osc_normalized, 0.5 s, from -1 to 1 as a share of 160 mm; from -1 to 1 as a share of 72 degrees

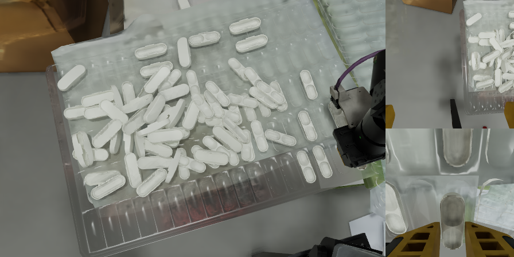R 177 -343 122, -8 -13 -99, 1 -99 13, 18. L 271 246 385, 46 -2 -89, -3 -100 1, 93. Camera 104 -12 783, 29 -8 -96, -27 -96 0

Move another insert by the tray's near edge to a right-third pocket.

[0.000, 0.001, 0.000, 0.001, -0.003, 0.003, 0.70, 0.000, 0.000, 0.000, 0.000, 0.000, 0.000, -1.00]
